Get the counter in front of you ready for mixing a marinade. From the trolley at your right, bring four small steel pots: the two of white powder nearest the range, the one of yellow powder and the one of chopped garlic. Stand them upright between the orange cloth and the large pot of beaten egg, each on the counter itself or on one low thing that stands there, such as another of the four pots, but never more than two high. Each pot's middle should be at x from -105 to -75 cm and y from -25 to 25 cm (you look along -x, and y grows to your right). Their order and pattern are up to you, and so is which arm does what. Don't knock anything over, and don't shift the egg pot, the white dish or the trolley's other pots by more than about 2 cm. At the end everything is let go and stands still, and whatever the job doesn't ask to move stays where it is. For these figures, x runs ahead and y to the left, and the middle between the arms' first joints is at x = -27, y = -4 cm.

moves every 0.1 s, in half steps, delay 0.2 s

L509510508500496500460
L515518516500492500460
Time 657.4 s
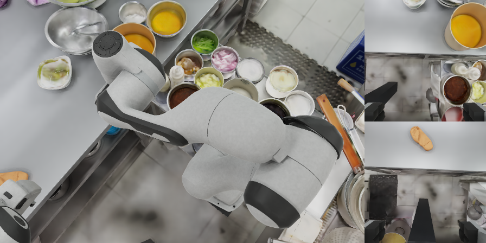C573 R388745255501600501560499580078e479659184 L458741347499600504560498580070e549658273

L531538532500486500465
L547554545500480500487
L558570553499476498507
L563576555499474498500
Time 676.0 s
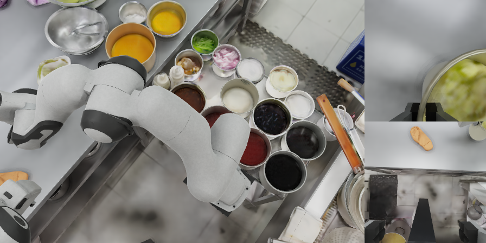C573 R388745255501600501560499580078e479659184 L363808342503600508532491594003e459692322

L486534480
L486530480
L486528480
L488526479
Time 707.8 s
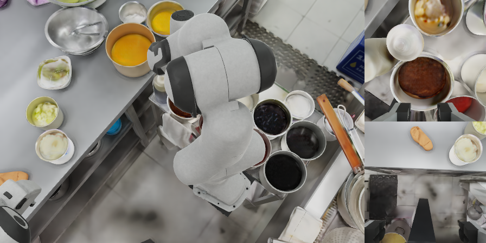C573 R388745255501600501560499580078e479659184 L506795381504596472600498509026e518656320

L600514496484508503500
L598516497484508503500
L597516496484508503500
L597516496483508504500
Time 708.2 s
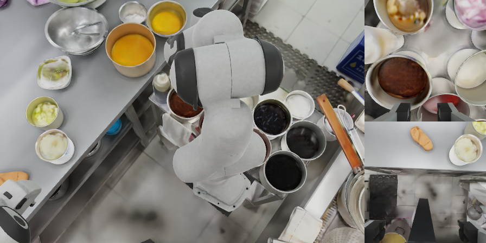C573 R388745255501600501560499580078e479659184 L523797382502595468600498501026e522657323

L597518493483508504500
L596518492483506504500
L596518489484506505500
L597518486484506505500
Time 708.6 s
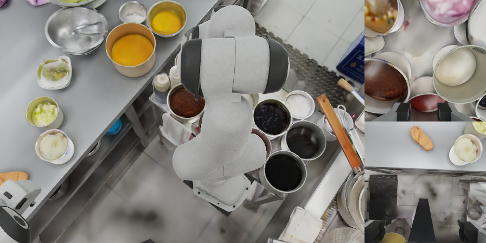C573 R388745255501600501560499580078e479659184 L538798382500593464600498494026e525658327

L595518484484508505500
L595520484484508505500
L594520483485508507500
L593520481485508507500
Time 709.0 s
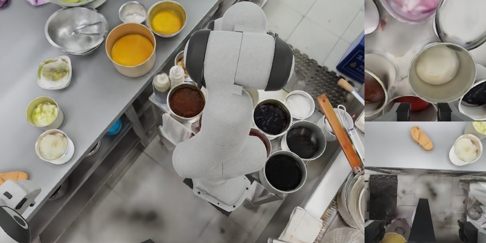C573 R388745255501600501560499580078e479659184 L552800382497592461599498488026e529661331

L593522481484508508500
L593522481484508508500
L593522481485508510500
L591524483485508510500
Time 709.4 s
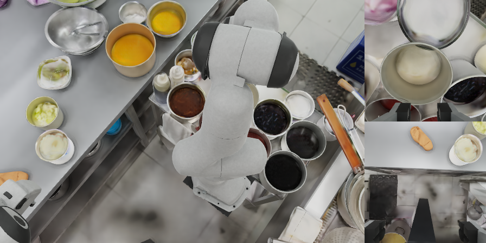C573 R388745255501600501560499580078e479659184 L565802380495590458598497482026e532663335

L591524483486508511500
L588524485486510511500
L587528486489510512500
L585534490489510512500
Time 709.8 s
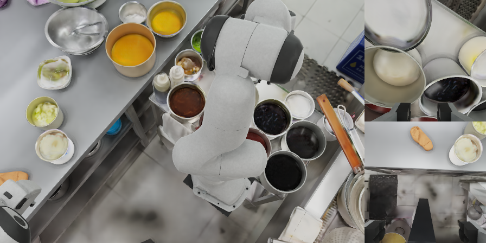C573 R388745255501600501560499580078e479659184 L580804378493589454597496477026e537667341

L583538492490508513500
L575542494490506513500
L563542498491506515500
L550540501493504513500
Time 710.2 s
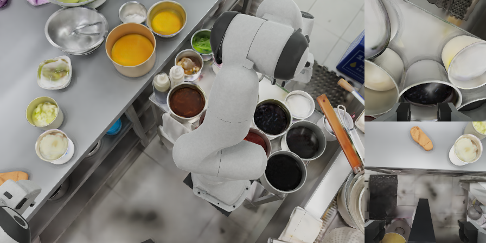C573 R388745255501600501560499580078e479659184 L594807377490587452596495472026e542673346

L528530500494502512500
L518528500494502512500
L513526500496502514500
L512524498496502514500
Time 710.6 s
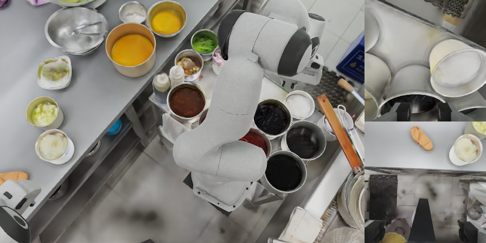C573 R388745255501600501560499580078e479659184 L602811378489586451595495470026e546679351

L512524498496500514500
L507522497499500514500
L505522496499500514500
L503520497499500514500
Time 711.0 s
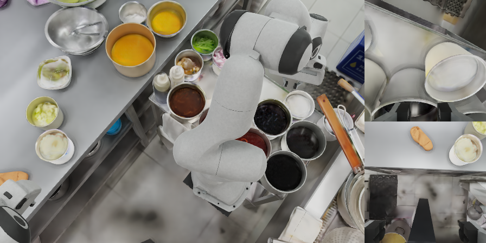C573 R388745255501600501560499580078e479659184 L605813378489586450595494470026e547681353

L503522497499502514500
L500520497499502514500
L495516497499502514500
L491514495499500514500
